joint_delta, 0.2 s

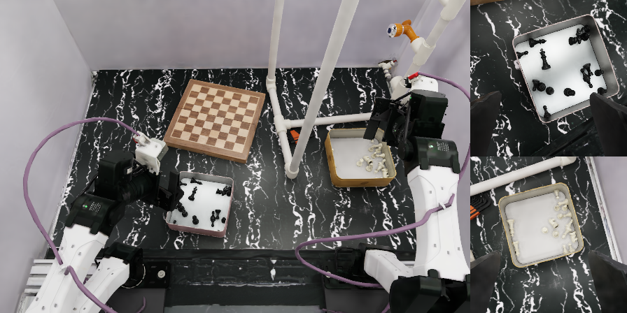R joints -7 60 66 -43 5 3, 294 -356 276, 78 -20 -59, -23 -97 3, 92. L joints -15 36 40 -43 16 4, 189 207 180, 65 -46 -61, -49 -86 13, 92. Camera -188 22 969, 51 1 -86, 1 -100 -1

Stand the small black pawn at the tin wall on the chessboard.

L455520484525541593500
